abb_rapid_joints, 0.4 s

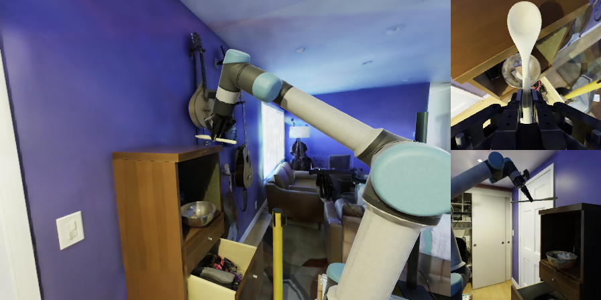R joints -192 -103 68 -87 -102 17, 440 -7 659, 47 -31 -83, -54 -84 0, 11. Camera 95 615 677, 44 -89 -10, -90 -44 -5
MoveAbsJ [-191.5,-103.4,67.9,-86.9,-102.1,17.5], vmax, fine, tool0;
g_MoveTo 10.7;

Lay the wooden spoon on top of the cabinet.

MoveAbsJ [-192.0,-87.5,53.3,-87.2,-91.6,1.4], vmax, fine, tool0;
g_MoveTo 0.0;
